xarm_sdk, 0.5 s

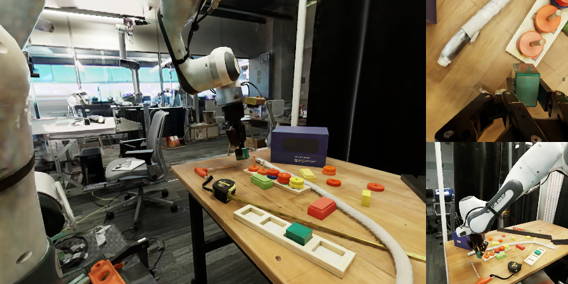R 598 169 69, 6 -21 -98, -91 -41 3, 27. Camera 61 -307 261, 64 74 -21, 75 -66 -3
arm.set_servo_cartesian([598.2, 168.7, 69.0, 178.3, -12.6, -65.6])
arm.set_gripper_position(274)

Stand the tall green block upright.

arm.set_servo_cartesian([560.7, 157.0, 75.4, 176.3, -37.8, -72.6])
arm.set_gripper_position(0)
